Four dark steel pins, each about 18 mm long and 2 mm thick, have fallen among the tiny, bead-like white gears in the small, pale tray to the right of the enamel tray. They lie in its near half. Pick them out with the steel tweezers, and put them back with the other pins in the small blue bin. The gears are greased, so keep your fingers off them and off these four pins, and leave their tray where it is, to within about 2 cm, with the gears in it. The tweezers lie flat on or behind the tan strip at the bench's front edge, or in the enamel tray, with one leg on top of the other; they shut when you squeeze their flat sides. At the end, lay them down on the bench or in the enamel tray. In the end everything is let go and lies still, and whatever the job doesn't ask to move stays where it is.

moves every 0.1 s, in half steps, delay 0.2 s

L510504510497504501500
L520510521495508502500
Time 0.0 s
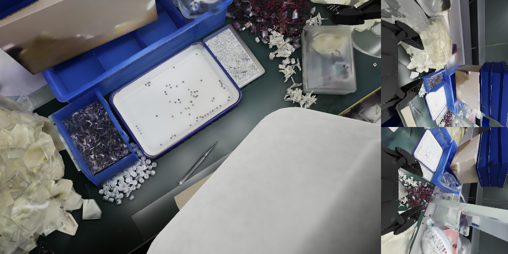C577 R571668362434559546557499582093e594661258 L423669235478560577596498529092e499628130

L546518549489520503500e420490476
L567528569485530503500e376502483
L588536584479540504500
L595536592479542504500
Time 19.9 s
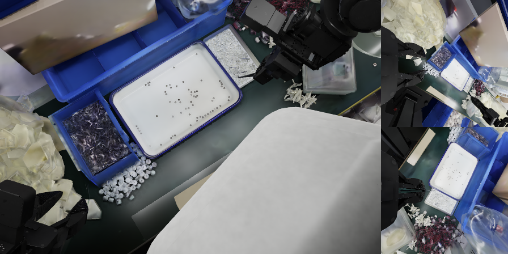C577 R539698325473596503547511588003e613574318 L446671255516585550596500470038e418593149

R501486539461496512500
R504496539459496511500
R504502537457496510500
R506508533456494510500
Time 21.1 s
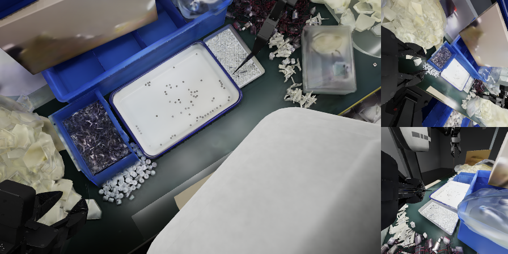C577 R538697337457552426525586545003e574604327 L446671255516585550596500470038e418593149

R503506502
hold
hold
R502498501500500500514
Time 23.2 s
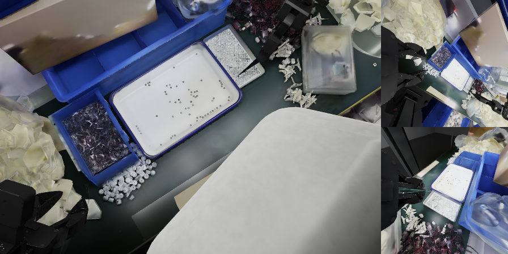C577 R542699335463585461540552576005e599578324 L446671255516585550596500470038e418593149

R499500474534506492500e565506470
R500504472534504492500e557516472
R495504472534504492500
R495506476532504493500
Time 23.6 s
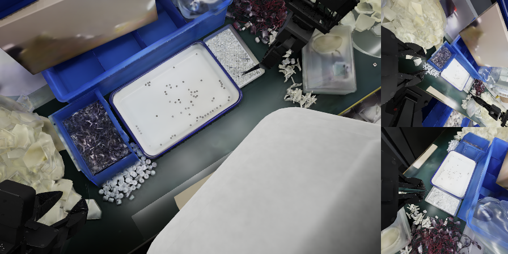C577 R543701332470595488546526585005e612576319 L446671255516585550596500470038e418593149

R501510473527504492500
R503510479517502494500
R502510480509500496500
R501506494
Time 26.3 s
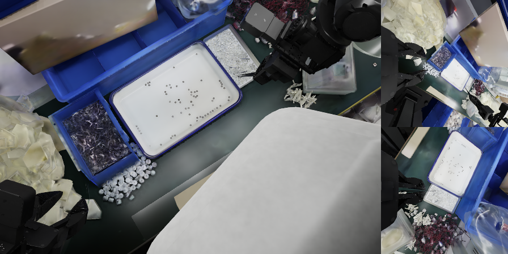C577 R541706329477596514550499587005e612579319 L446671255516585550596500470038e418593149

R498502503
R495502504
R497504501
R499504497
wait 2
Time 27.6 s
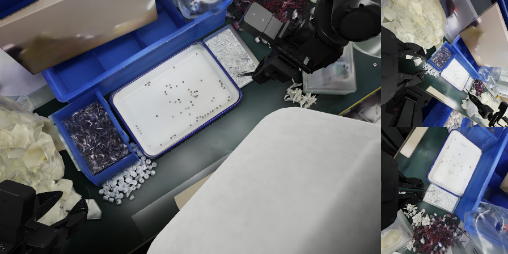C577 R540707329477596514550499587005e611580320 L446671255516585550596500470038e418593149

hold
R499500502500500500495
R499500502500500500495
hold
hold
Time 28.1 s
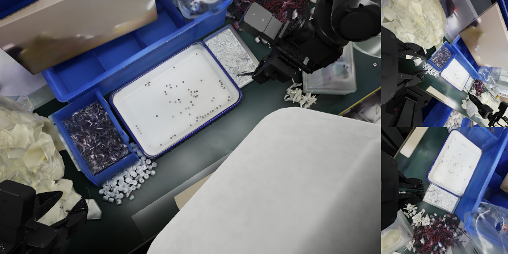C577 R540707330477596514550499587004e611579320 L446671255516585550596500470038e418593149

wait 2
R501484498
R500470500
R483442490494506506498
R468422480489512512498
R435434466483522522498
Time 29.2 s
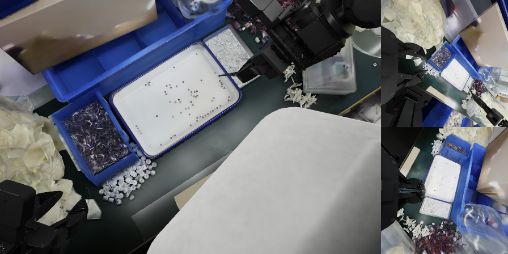C577 R523691320458591505565526571003e617579316 L446671255516585550596500470038e418593149

R405490424471530532498
R405498417469528531498
R405506412468528528498
R402512413471528527498
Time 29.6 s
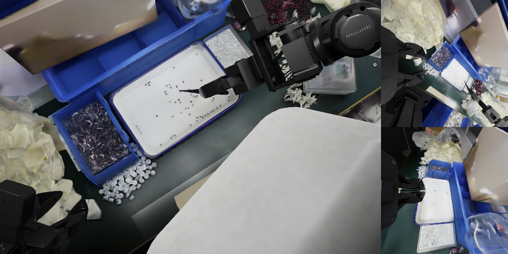C577 R501687307437578500569556546003e611587320 L446671255516585550596500470038e418593149

R402516406471526527498
R401522403469524526498
R398524404469524526498
R405538417476522523498
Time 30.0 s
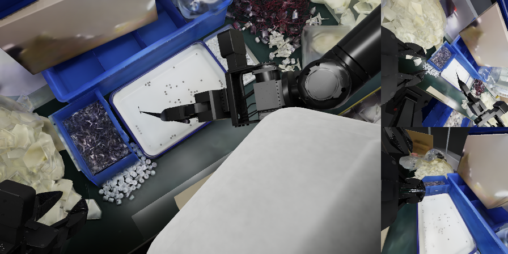C577 R479689292422562501561577518003e594604324 L446671255516585550596500470038e418593149

R412548423478520520498
R439562445484512512498
R461566467493506505498
R484554488
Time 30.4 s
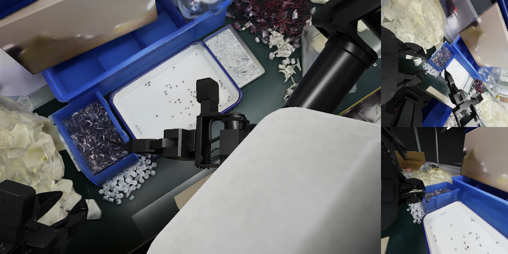C577 R463696280414551504551586500003e579624319 L446671255516585550596500470038e418593149

R491534491e496526482
R497516498
R500504500
hold
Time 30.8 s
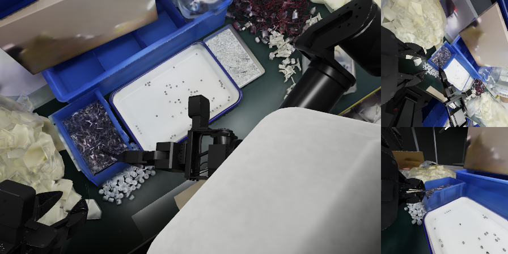C577 R459705277414550505550586497003e575632314 L446671255516585550596500470038e418593149

hold
hold
R501500498500498500514
R499500497500498500505
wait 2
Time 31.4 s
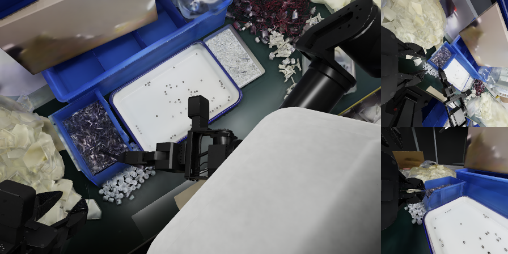C577 R459705276414550505550586497007e575633314 L446671255516585550596500470038e418593149

hold
hold
hold
R502496501504496497500
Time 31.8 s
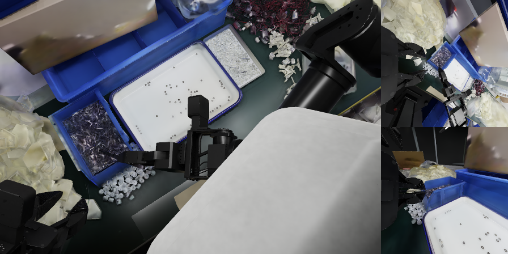C577 R459705277414550505550586497005e574631314 L446671255516585550596500470038e418593149

R501490503507492495500
R502468505515480490500
R504452509520472484500
R529426535524470486500
R555412549524470486500
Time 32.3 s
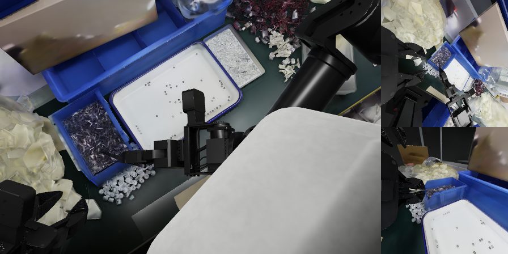C577 R460701277418557499557581512005e575621319 L446671255516585550596500470038e418593149

R583442569525472484500
R594470578525470484500
R608492586525472480500
R603486590527472481500e598418484
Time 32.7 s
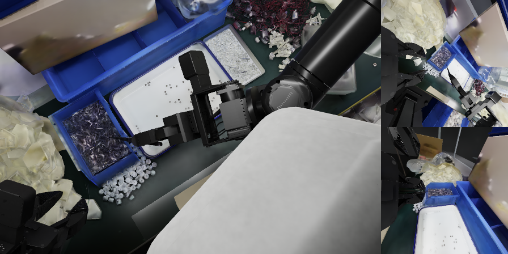C577 R476690288427568490560570539005e586599326 L446671255516585550596500470038e418593149

R603488590529472482500e590434475
R599490593528472483500
R599496585526470482500
R598496587529470482500
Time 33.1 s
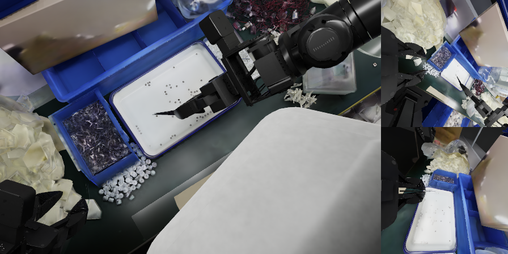C577 R498689303440579488556552565005e603583323 L446671255516585550596500470038e418593149

R598500583529470482500
R597504580527468481500
R597512577527468481500
R593514575527468481500
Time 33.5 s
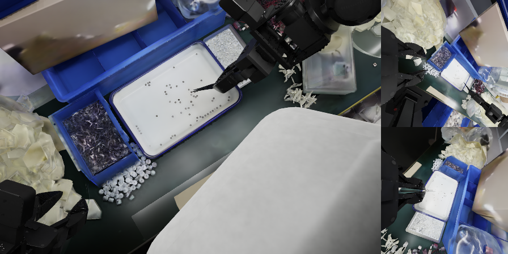C577 R520690319455589492543529586005e612576319 L446671255516585550596500470038e418593149

R591522567525470480500
R584526563526470482500e520506488
R557542541517478486500e504514500
R532554525509486491500
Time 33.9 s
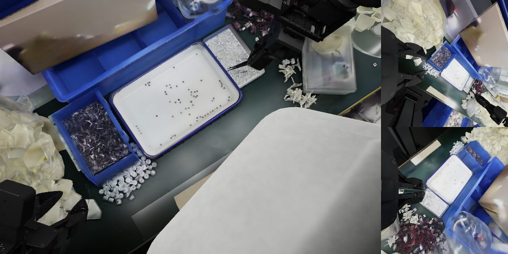C577 R537694332468595501525508597005e615574317 L446671255516585550596500470038e418593149

R511546509503492495500
R503532499
R497516496
R499506497
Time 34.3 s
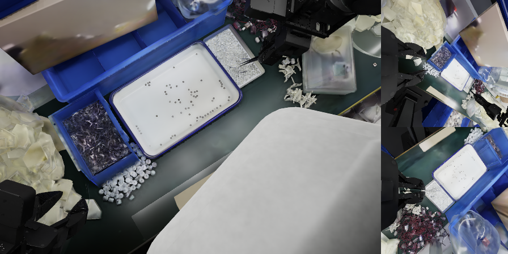C577 R542702338473596504516500599005e614576318 L446671255516585550596500470038e418593149

hold
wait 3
R494506503
R487512507
R491516504
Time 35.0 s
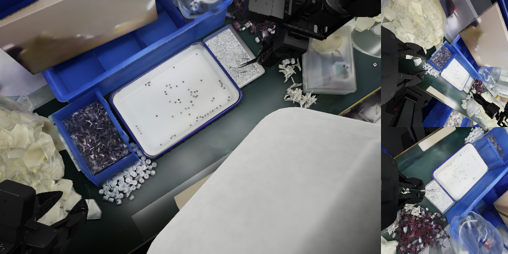C577 R542704338473596504516500599005e611577319 L446671255516585550596500470038e418593149

R495516502
R498512499
R500506500
hold
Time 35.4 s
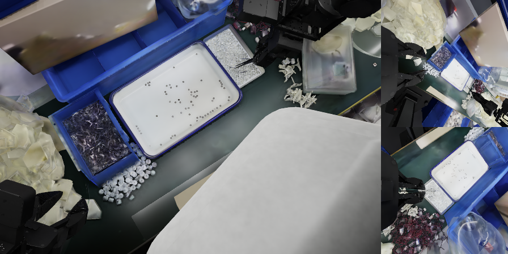C577 R540707338473596504516500599005e609577321 L446671255516585550596500470038e418593149

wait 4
R500502500
R500504500
R500504500
hold
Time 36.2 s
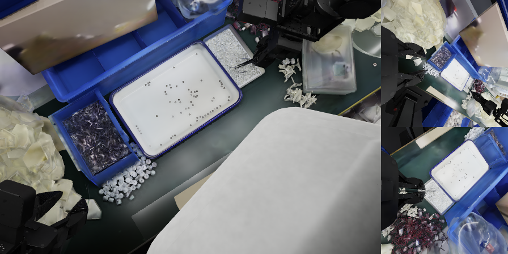C577 R540707338473596504516501599005e608578321 L446671255516585550596500470038e418593149

hold
hold
hold
R500500500502500501495
R500502500500500500495
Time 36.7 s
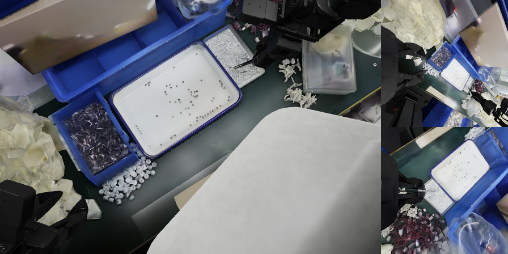C577 R540708338473596504516501599005e608578321 L446671255516585550596500470038e418593149

hold
hold
hold
hold
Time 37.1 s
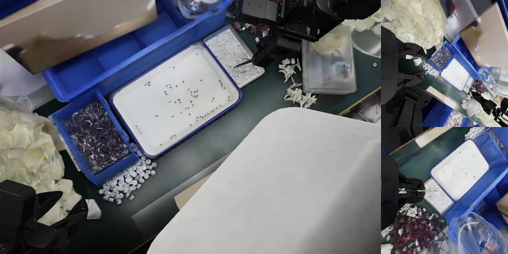C577 R540708338473596504516500599003e608578321 L446671255516585550596500470038e418593149

R501486498
R500470500
R482442492497508505498
R470422481491514509498
R442436465481524517498
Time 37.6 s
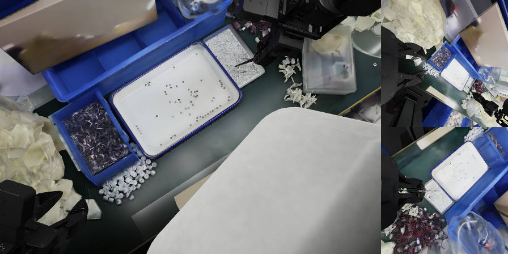C577 R540702337473596503519502598003e610576320 L446671255516585550596500470038e418593149

R420456455477534524498
R421476444473538524498
R422482438470536525498
R422486435471536523498
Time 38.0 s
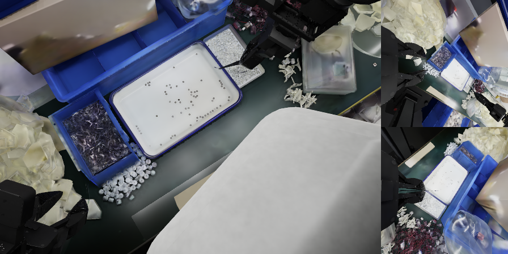C577 R526692328459591495539523589003e614576318 L446671255516585550596500470038e418593149

R422488431469538522498
R418492426469536522498
R417496423469536522498
R413502414467536523498
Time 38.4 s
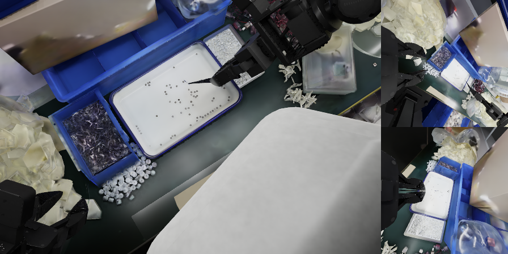C577 R508689316441580492556548567003e612583319 L446671255516585550596500470038e418593149

R412508412467536523498
R408512407469534522498
R404516400468532521498
R404518398468532521498
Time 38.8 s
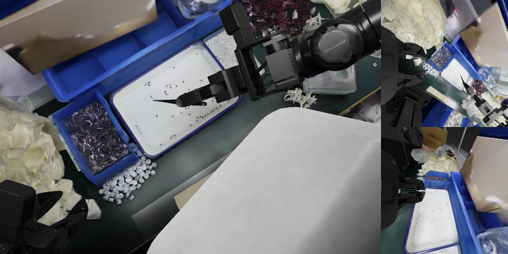C577 R491689304427568495561568541003e605592322 L446671255516585550596500470038e418593149

R404518400468532521498
R410530403470528520498
R415544418477524517498e423634445
R444558445486514508498
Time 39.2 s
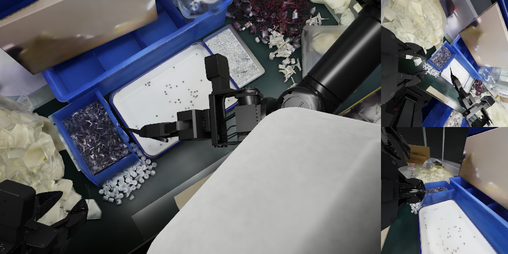C577 R468692284416554502554584507003e586616322 L446671255516585550596500470038e418593149

R464562466491508504498
R481548489
R490532494
R495514502
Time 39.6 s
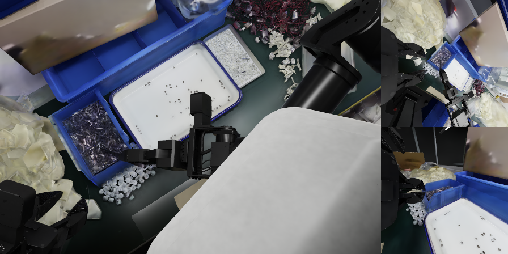C577 R459704276414550505550586497003e576632314 L446671255516585550596500470038e418593149

R497504501
R497498501
R497498501
hold
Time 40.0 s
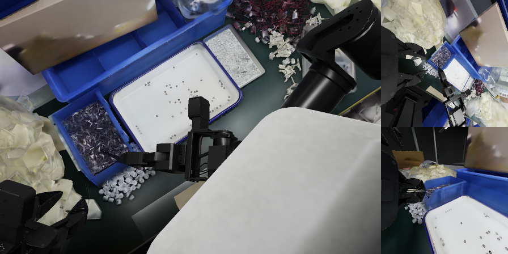C577 R459705276414550505550586497003e575634313 L446671255516585550596500470038e418593149

hold
hold
hold
R500498500500500500514
R500498500500500500505
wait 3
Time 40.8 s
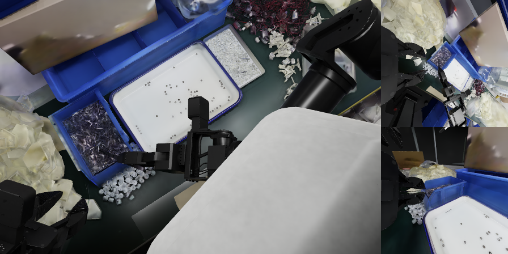C577 R459705276414550505550586497007e575634313 L446671255516585550596500470038e418593149

hold
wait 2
R499496502504494497500
R501492503507490495500
R504472509517480491500
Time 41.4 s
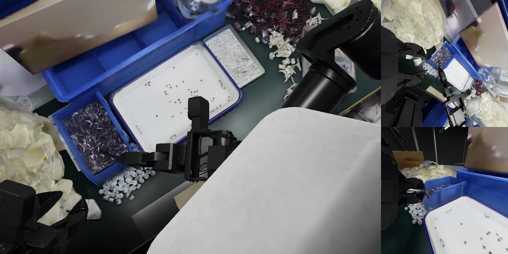C577 R459705276414551504551586497005e575632314 L446671255516585550596500470038e418593149

R509458509521472487500
R529432535523470488500
R555418549523470488500
R580444570526472487500
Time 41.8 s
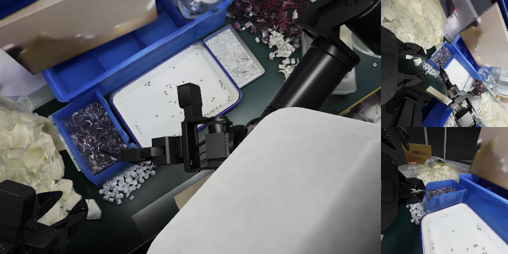C577 R462697278419558495557580518005e577618321 L446671255516585550596500470038e418593149

R593474580526472487500
R607494588526472482500
R603490590525472484500
R599492593527472485500e589434477
